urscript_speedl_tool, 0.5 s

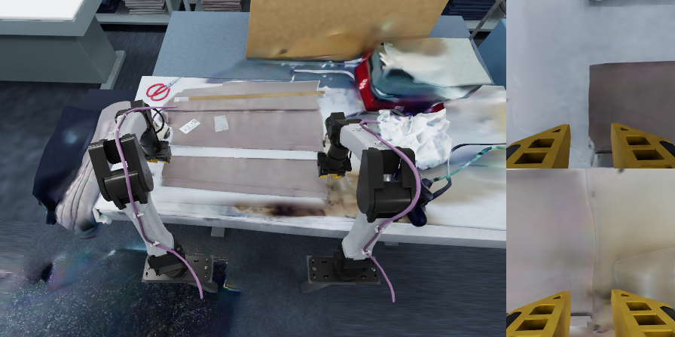R 247 845 420, 1 100 -6, 100 -1 -6, 26. L -341 840 482, -1 100 2, 100 1 -6, 26. Camera 880, -1 88 47, 100 2 0

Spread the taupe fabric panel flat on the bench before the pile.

speedl(in_tool([0.002, 0.000, -0.065, 0.00, 0.00, -0.01]), a=5) # right
rq_move(183) # right
speedl(in_tool([0.000, -0.001, -0.063, 0.00, -0.01, 0.01]), a=5) # left
rq_move(185) # left
